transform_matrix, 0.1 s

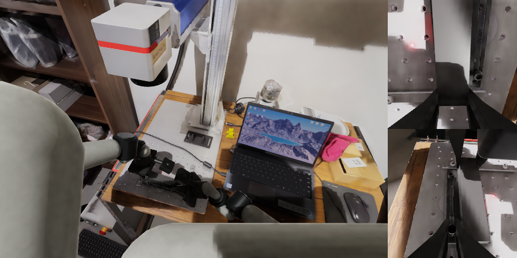R 387 123 41, 26 87 -43, 96 -25 7, 8. L 441 225 48, -2 2 -100, -97 25 2, 29. Base. Camera 66 60 692, 69 -2 -73, 0 -100 2
right matrix: 0.044 0.965 0.259 0.387 0.432 -0.252 0.866 0.123 0.901 0.074 -0.428 0.041; gripper: 0.008
left matrix: -0.250 -0.968 -0.016 0.441 -0.968 0.250 0.025 0.225 -0.020 0.022 -1.000 0.048; gripper: 0.029
base: 0.000 0.000 0.000

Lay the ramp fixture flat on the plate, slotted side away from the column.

right matrix: 0.053 0.965 0.255 0.382 0.452 -0.251 0.856 0.116 0.890 0.070 -0.450 0.032; gripper: 0.000
left gripper: 0.018
